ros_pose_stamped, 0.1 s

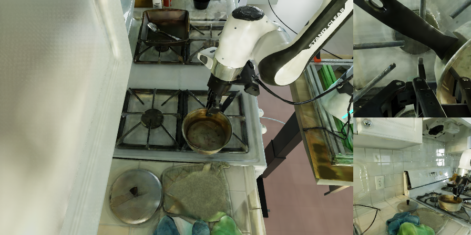R 520 116 66, 15 13 -98, 0 99 14, 30. Camera 603 561 715, 3 -53 -85, -100 -5 -1
pose: {position: {x: 0.5200, y: 0.1164, z: 0.0655}, orientation: {x: 0.004, y: 0.995, z: 0.068, w: 0.075}}
gripper: {position: 0.0301}

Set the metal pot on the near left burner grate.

pose: {position: {x: 0.5307, y: 0.1205, z: 0.0614}, orientation: {x: 0.005, y: 0.994, z: 0.075, w: 0.082}}
gripper: {position: 0.0004}
